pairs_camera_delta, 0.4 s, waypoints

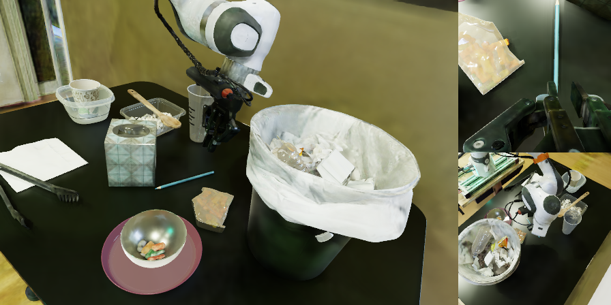R -51 -19 717, -38 85 37, -56 -53 64, 22. Camera 493, 15 -82 -55

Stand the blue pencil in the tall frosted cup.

position x=+5 y=+6 z=+17 rotation rx=-0.4 ry=-1.3 rz=+1.0 grip=+1
